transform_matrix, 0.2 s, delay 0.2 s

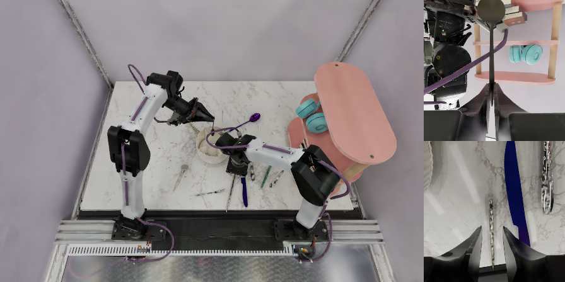R 224 -69 42, 22 -6 -97, -27 -96 -1, 27. L 354 37 250, -20 -76 -61, 97 -26 0, 4. Camera -144 24 956, 50 1 -87, 0 -100 -1
right matrix: 0.937 -0.266 0.224 0.224 -0.260 -0.964 -0.057 -0.069 0.231 -0.005 -0.973 0.042; gripper: 0.027
left matrix: 0.159 0.967 -0.201 0.354 0.592 -0.257 -0.764 0.037 -0.790 0.003 -0.613 0.250; gripper: 0.004

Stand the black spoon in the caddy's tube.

right matrix: 0.938 -0.264 0.223 0.222 -0.258 -0.964 -0.057 -0.068 0.230 -0.005 -0.973 0.031
left matrix: 0.192 0.966 -0.176 0.359 0.587 -0.257 -0.768 0.035 -0.787 0.044 -0.616 0.235; gripper: 0.000
